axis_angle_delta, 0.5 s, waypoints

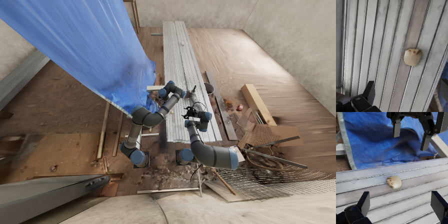R 449 -248 606, 51 64 -58, 86 -39 33, 82. L 551 -118 581, 10 -35 -93, -22 91 -36, 87. Camera -118 -8 1564, 51 -6 -86, -5 -100 4

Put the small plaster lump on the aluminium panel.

right position: -3.1 -1.4 0.0; rotation: 0.48 -0.39 -0.78 5.5; gripper: 8.2
left position: 0.4 -0.3 -2.8; rotation: 0.27 -0.19 -0.94 42.2; gripper: 8.8
